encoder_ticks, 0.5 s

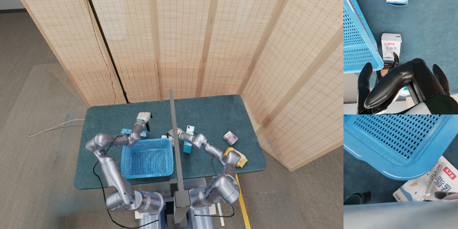R joints 45 -112 69 -80 38 37 -157, 438 -22 59, -39 33 -86, 79 60 -13, 91, tips -25 76 134, -33 152 135, -35 78 86, -46 79 69, -62 78 62. L joints -78 -63 -13 -94 -10 38 50, 524 135 194, -9 -49 -87, 99 -17 0, 99, tips 27 72 135, 37 157 132, 37 79 83, 48 81 66, 63 81 57. Camera -137 18 1277, 56 -3 -83, -7 -100 -1
2556,770,2833,1137,2479,2474,265,91,-25,76,134,-33,152,135,-35,78,86,-46,79,69,-62,78,62,1158,1330,1902,981,1931,2476,2618,99,27,72,135,37,157,132,37,79,83,48,81,66,63,81,57

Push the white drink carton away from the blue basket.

2583,787,2795,1182,2494,2424,290,99,-25,77,133,-33,152,135,-35,78,86,-46,79,69,-62,78,62,1158,1330,1902,981,1931,2476,2618,99,27,72,135,37,157,132,37,79,83,48,81,66,63,81,57
